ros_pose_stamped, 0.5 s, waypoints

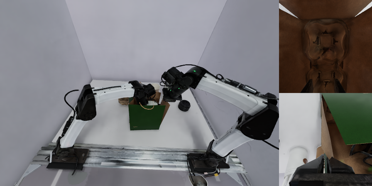R 255 -152 252, 36 16 -92, -8 99 14, 4. L 243 -34 124, 3 -25 -97, -100 -7 -2, 31. Camera -177 12 696, 74 0 -67, 3 -100 3
right_pose: {position: {x: 0.2554, y: -0.1522, z: 0.2521}, orientation: {x: -0.027, y: 0.979, z: 0.078, w: 0.184}}
right_gripper: {position: 0.0037}
left_pose: {position: {x: 0.2425, y: -0.0338, z: 0.1240}, orientation: {x: 0.726, y: -0.676, z: 0.099, w: 0.081}}
left_gripper: {position: 0.0307}

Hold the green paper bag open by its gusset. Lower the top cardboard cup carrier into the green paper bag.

right_pose: {position: {x: 0.2548, y: -0.1546, z: 0.2516}, orientation: {x: -0.030, y: 0.981, z: 0.052, w: 0.183}}
right_gripper: {position: 0.0027}
left_pose: {position: {x: 0.2452, y: -0.0363, z: 0.2055}, orientation: {x: 0.711, y: -0.667, z: 0.175, w: 0.138}}
left_gripper: {position: 0.0296}
